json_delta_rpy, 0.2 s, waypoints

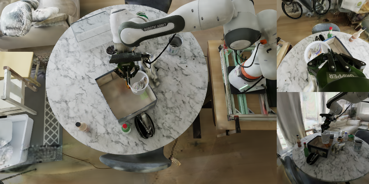R 683 102 245, -11 68 -72, 99 5 -11, 6. Camera 633 463 1232, 0 -30 -95, -100 0 0

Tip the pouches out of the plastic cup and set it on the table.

{"arm": {"position": {"x": -2.4, "y": 1.5, "z": -4.7}, "rotation": {"roll": 0.4, "pitch": 0.1, "yaw": 0.3}, "grip": 0.00}}
